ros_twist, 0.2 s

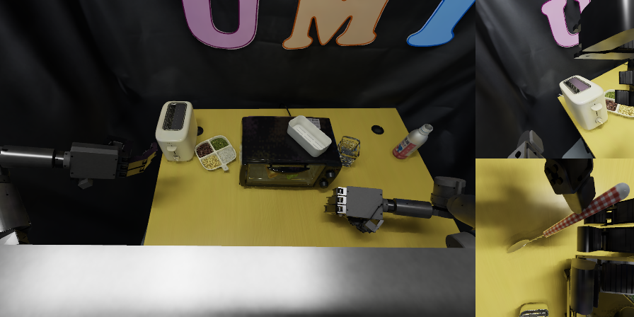R 335 -371 78, 7 -4 -100, -65 -76 -1, 0, tips -61 -88 114, -61 -96 121, -32 -93 95, -6 -90 64. L 462 380 301, 84 33 -44, 33 -94 -7, 128, tips -62 48 147, -95 191 126, -74 219 119, -11 105 32. Base. Camera 61 0 881, 53 1 -85, 1 -100 0

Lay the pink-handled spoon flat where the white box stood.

right_twist: {linear: {x: -0.003, y: 0.029, z: -0.052}, angular: {x: 0.03, y: 0.02, z: 0.00}}
right_gripper: {position: 0.000}
right_thumb: {thumb_x: -0.002, thumb_y: -0.004, thumb_z: -0.007}
right_index: {index_x: 0.000, index_y: 0.000, index_z: 0.000}
right_middle: {middle_x: -0.001, middle_y: -0.006, middle_z: 0.011}
right_ring: {ring_x: 0.000, ring_y: 0.000, ring_z: 0.000}
left_twist: {linear: {x: 0.000, y: -0.002, z: -0.003}, angular: {x: -0.02, y: 0.01, z: 0.01}}
left_gripper: {position: 0.128}
left_thumb: {thumb_x: 0.000, thumb_y: 0.000, thumb_z: 0.000}
left_index: {index_x: 0.000, index_y: 0.000, index_z: 0.000}
left_middle: {middle_x: 0.000, middle_y: 0.000, middle_z: 0.000}
left_ring: {ring_x: 0.000, ring_y: 0.000, ring_z: 0.000}
cmd_vel: {linear: {x: 0.000, y: 0.000}, angular: {z: 0.00}}
